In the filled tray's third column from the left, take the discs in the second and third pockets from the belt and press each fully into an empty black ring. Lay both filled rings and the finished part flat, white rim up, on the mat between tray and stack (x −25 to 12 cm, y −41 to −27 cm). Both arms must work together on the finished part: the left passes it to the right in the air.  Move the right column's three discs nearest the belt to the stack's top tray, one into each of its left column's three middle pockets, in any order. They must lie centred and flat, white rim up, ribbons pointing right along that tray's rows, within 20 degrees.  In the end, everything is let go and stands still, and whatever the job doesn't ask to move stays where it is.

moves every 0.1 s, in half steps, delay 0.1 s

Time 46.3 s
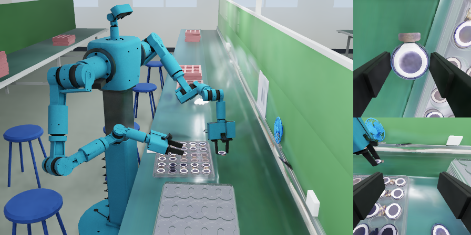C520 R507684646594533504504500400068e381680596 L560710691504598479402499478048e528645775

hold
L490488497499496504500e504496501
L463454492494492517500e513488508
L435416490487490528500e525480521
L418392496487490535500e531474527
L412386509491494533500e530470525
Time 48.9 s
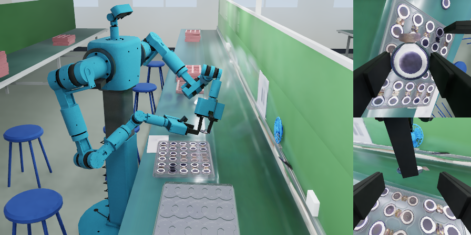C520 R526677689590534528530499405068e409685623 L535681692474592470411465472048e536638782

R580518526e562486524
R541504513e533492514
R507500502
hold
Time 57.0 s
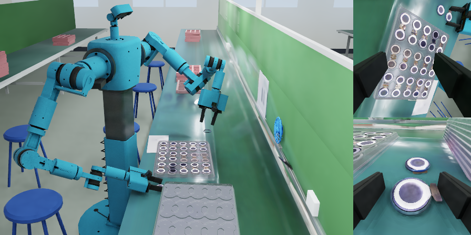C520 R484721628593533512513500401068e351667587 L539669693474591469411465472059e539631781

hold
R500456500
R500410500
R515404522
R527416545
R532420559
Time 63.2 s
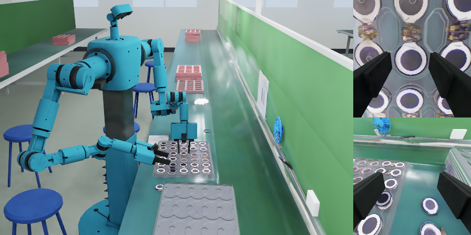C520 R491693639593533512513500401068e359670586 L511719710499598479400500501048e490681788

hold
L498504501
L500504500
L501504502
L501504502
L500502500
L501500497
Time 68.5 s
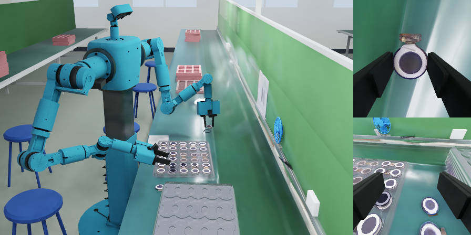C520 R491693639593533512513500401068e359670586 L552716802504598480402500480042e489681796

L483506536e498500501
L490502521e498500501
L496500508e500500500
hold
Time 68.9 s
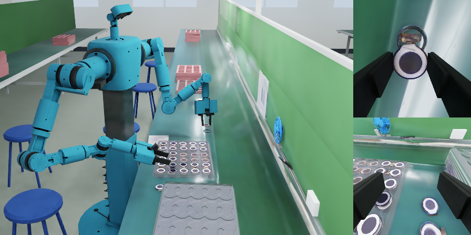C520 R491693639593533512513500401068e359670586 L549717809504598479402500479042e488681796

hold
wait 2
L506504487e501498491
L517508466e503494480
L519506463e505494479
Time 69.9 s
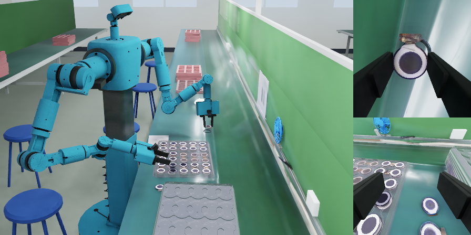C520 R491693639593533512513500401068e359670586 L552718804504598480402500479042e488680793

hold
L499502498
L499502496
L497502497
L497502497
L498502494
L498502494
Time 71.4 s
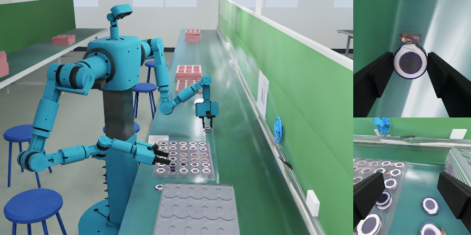C520 R491693639593533512513500401068e359670586 L550719802504598480402500479042e486681794

L499504496e495506517
L500504500
L500504500
L500506500
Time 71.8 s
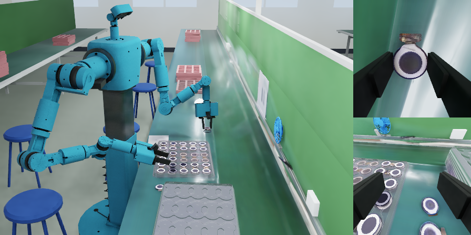C520 R491693639593533512513500401068e359670586 L550720801504598480402500479042e485682795

L500506500
L499504498
L497504499e495506515
L498504501e496506518
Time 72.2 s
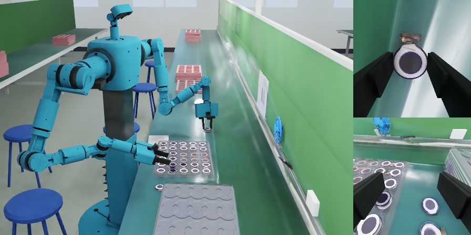C520 R491693639593533512513500401068e359670586 L550721801504598480402500479042e484682796

L499506503
L500506500
L500504500
L499504498
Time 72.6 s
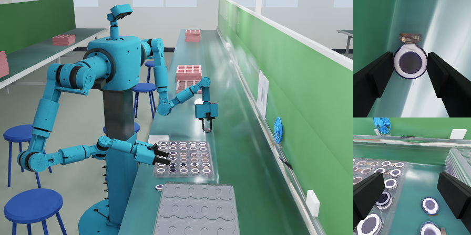C520 R491693639593533512513500401068e359670586 L550722801505598480402500479042e483683798

L500506500
L500506500e497504514
L500504500e497504516
L498504501
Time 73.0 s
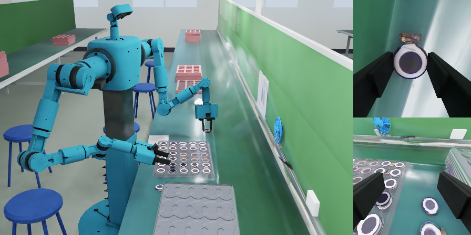C520 R491693639593533512513500401068e359670586 L550723801504598480402500479042e483684799

L498504501
L500504500
L501504502
hold
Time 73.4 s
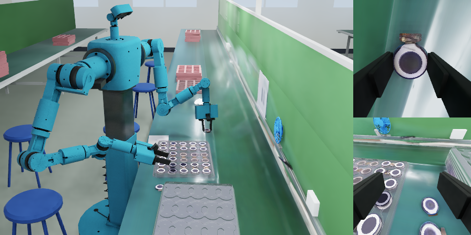C520 R491693639593533512513500401068e359670586 L550723801505598480402500479042e482684800

L500502500
L501504502
L500500500
L500500500
L500500500
L500496500
L498496501
hold
L499500498500500500506
L499500498500500500506
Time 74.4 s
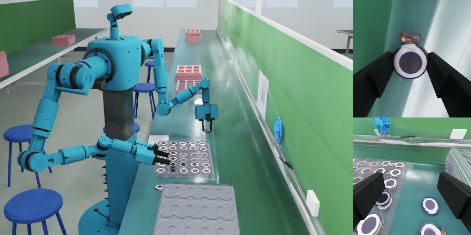C520 R491693639593533512513500401068e359670586 L550723801505598480402500479043e482684800

hold
hold
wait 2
L502494499
L502488499
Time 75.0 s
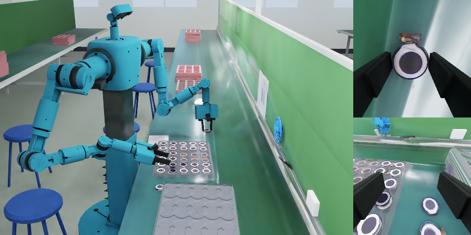C520 R491693639593533512513500401068e359670586 L549723801504598480402500479047e482684800

L502486493
L502486487
L501492491
hold
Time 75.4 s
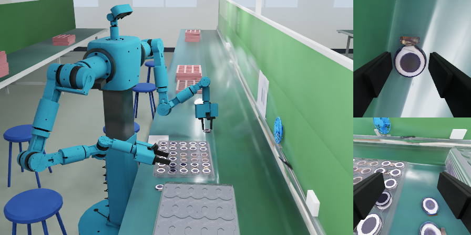C520 R491693639593533512513500401068e359670586 L550721800504598480402500479047e483684799

hold
hold
L499500498500500500475
L500500500500500500475
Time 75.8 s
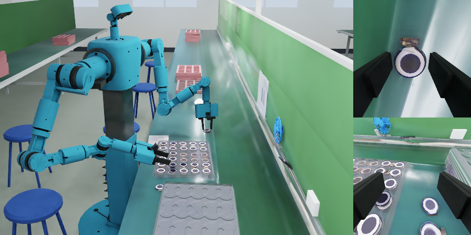C520 R491693639593533512513500401068e359670586 L550721800504598480402500479041e484684799

L500500500500500500487
hold
hold
hold
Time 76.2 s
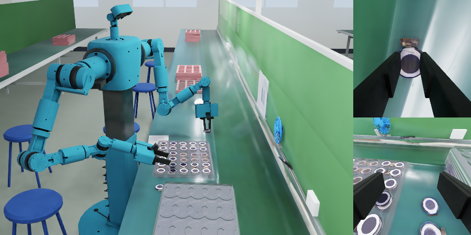C520 R491693639593533512513500401068e359670586 L550721800504598480402500479023e483684799

hold
L498502501
L498504501
hold
L500504500
L500506500
L498504501
L498504501
L499504498e495504517
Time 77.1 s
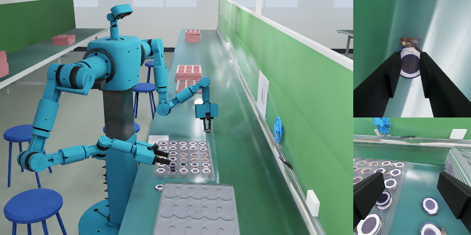C520 R491693639593533512513500401068e359670586 L550721800505598480402500479023e483684799

L499504498e495504517
L499506503
L498504501
L498504501
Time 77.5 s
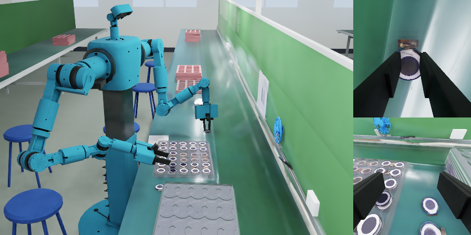C520 R491693639593533512513500401068e359670586 L549722799505598480402500479023e482684801

L500504500
L500504500
L500504500
L498504501
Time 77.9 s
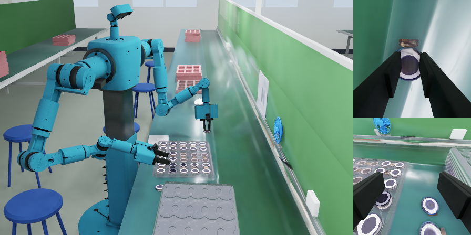C520 R491693639593533512513500401068e359670586 L549723799505598480402500478023e482685801

Le497504514
L501502502e499504515
L501504504
hold
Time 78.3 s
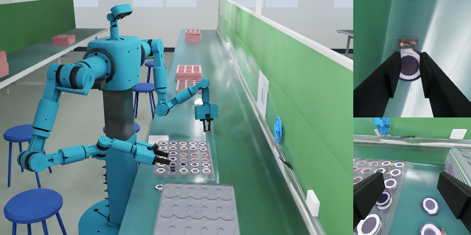C520 R491693639593533512513500401068e359670586 L549723799505598479402500479023e481685803

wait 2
L500498500
L498496501
L498496501
hold
L502490499
L504482499
L504488499
L502498499
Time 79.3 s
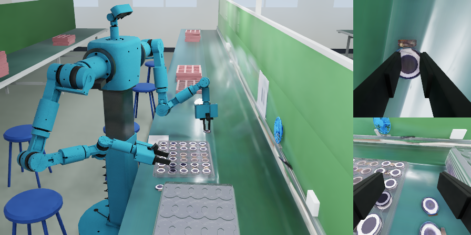C520 R491693639593533512513500401068e359670586 L549721799504598479402500479023e482685802

hold
hold
L499502503500500500537
L499502504500500500537
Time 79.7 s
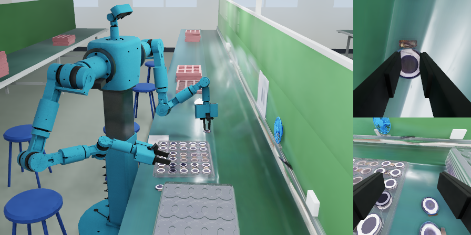C520 R491693639593533512513500401068e359670586 L549721799504598479402500479029e483684802

L499502504500500500524
L499502504500500500508
L499502504
hold
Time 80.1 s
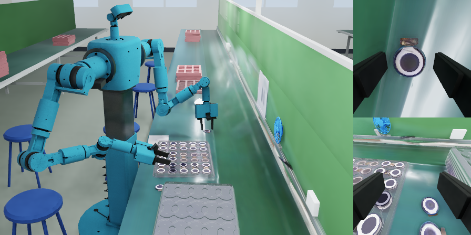C520 R491693639593533512513500401068e359670586 L549721800504598480402500479059e483685803

L499502503
L499502504
L499500504
L499502504
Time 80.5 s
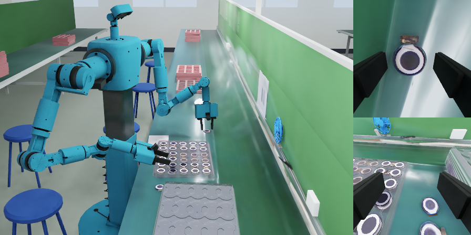C520 R491693639593533512513500401068e359670586 L549721801504598480402500479059e483685803

L501502504
L501502502
L500504500
L499504498
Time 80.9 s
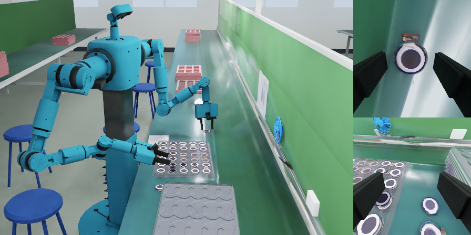C520 R491693639593533512513500401068e359670586 L550721801505598480402500479059e483685804

L497506499
L497506499
L497504499
L499504498
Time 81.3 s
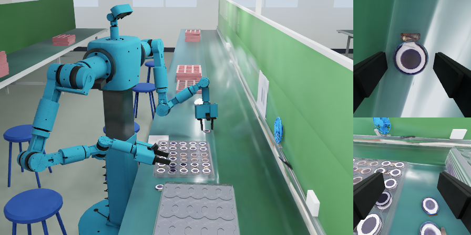C520 R491693639593533512513500401068e359670586 L550722802505598480402500478059e482685804

L499506498
L499506498
hold
L498502501
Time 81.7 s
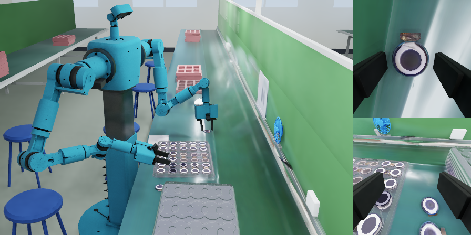C520 R491693639593533512513500401068e359670586 L550723801505598480402500478059e481685804

L498504501
L500504500
L500504500
L500506500
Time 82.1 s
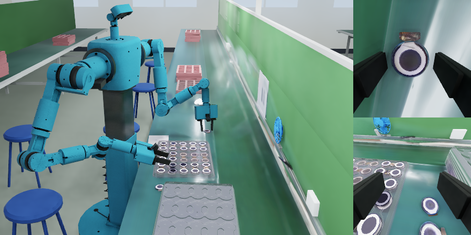C520 R491693639593533512513500401068e359670586 L549724801505598480402500478059e481685804

L498504501
hold
hold
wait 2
L499500498500500500483
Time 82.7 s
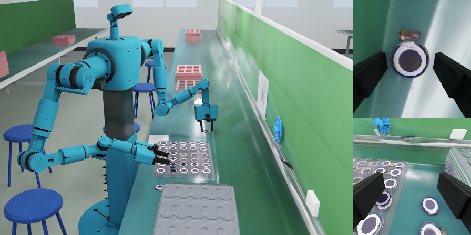C520 R491693639593533512513500401068e359670586 L549724801505598480402500478059e481685804

L499500498500500500483
L500500500500500500493
L500500500500500500495
L500500500500500500495
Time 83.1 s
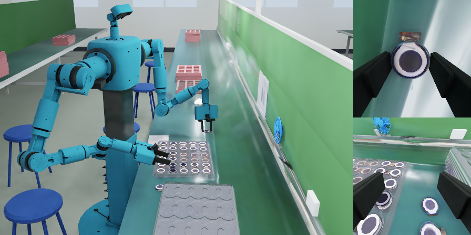C520 R491693639593533512513500401068e359670586 L549724801505598480402500478048e481685804

L500502500500500500495
L503494503500500500505
L506486506
L504488505
L503490501
L499494498
L495496493
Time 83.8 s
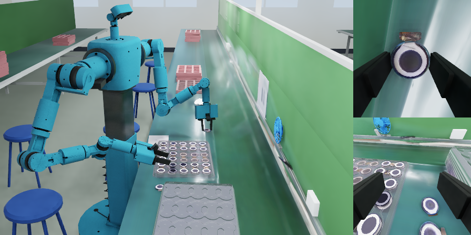C520 R491693639593533512513500401068e359670586 L549723801504598480402500479048e483685803

L517460477
L541424462
L533448473496454508500
L510486492495408517500
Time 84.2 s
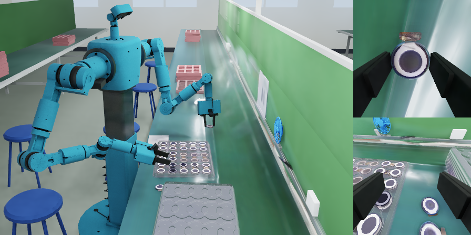C520 R491693639593533512513500401068e359670586 L555712797506598480407498464048e490681798

L501498496496446512500
L501498496497492503500
hold
hold
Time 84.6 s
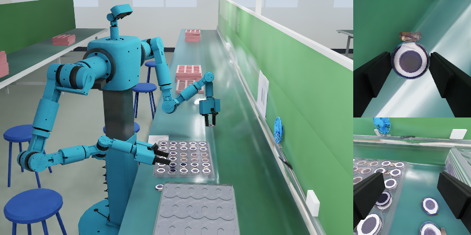C520 R491693639593533512513500401068e359670586 L554713796504598479419491442048e492678790

hold
L507496491499502498500e504498499
L529486462496504495500e512494498
L552470426490508491500e526488497
L567452391487514488500e541482496
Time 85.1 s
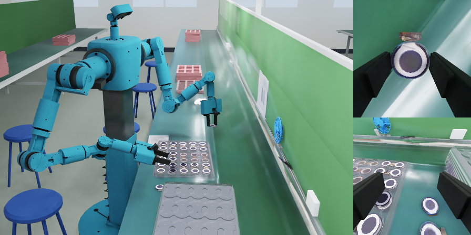C520 R491693639593533512513500401068e359670586 L558710790506597477417492444048e494677790

L570438360484518486500e551474494
L562426331481522488500e559466491
L542418312480522492500e567460491
L513416308482522498500e569452490
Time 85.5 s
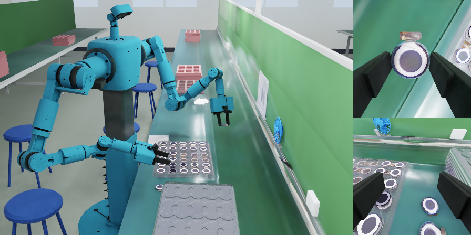C520 R491693639593533512513500401068e359670586 L572696757510592462410492457048e505671789

L482420311486524503500e570446487
L453430323491524510500e568442488
L429446347498520513500e565438487
L413464372504516516500e558438485
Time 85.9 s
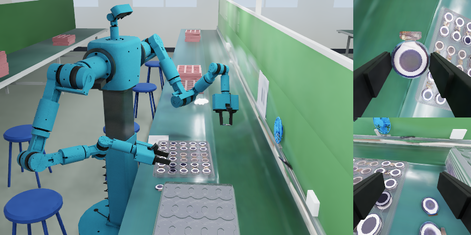C520 R491693639593533512513500401068e359670586 L566680716498588452405484474048e519660786

L407482402509512518500e553438487
L412500432516506520500e546440487
L420510455519502518500e538444488
L433514473518498515500e531452491
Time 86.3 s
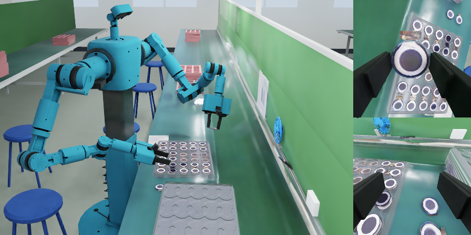C520 R491693639593533512513500401068e359670586 L546678695482590459407471478048e530647784

L448516487517496511500e523460494
L464514496513496508500e517470494
L481510501508498505500e509484497
L494504500e504494499
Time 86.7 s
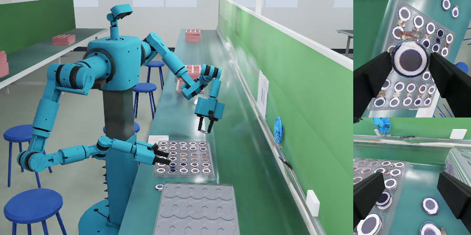C520 R491693639593533512513500401068e359670586 L535681693475592469410466472048e535640782

hold
hold
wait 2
R512500509e512510509
R543496531502502499500e542534534
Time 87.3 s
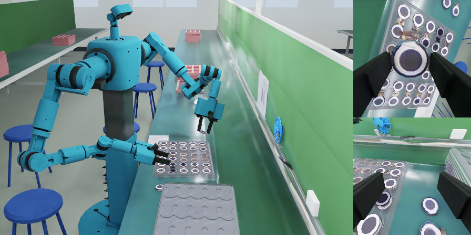C520 R492693640593534512513500401068e363672589 L535681693474592470410466472048e535639782

R577486566e583558564
R601472604506496498500e619566589
R610454639506488498500e642560604
R604438658502484499500e653542610
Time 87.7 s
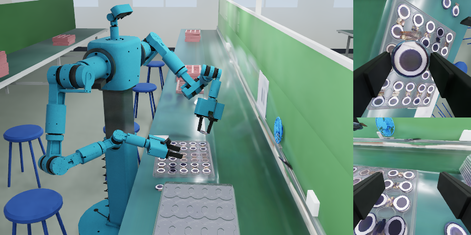C520 R511689660593534515516501401068e383682604 L535681693474592470410466472048e535639782

R585430663499478498500e643520606
R560430642499478496500e614504586
R532454588499486498500e570498553
R511478536e527498522
